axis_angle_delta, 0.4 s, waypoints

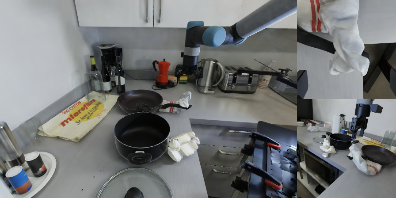R 557 -191 221, 0 -1 -100, -87 -49 0, 85. Camera 276 533 504, 54 -71 -45, -79 -61 1

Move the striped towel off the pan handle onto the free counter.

position: 0.0 -0.8 -9.5; rotation: 0.57 0.23 -0.79 1.3
